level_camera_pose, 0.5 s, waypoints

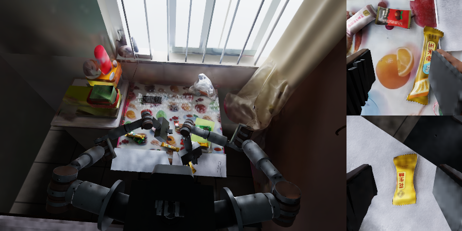R 139 1165 357, 21 91 -36, -87 0 -50, 49. L -11 1146 548, 49 87 -6, -13 1 -99, 44. Camera 1249, 1 85 53, 100 -1 0
R535791339521591464413500450049 L497786387549587494487501401044

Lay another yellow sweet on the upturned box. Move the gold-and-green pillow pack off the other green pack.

R533792341521591464413500450047 L461787393535593495484500401044
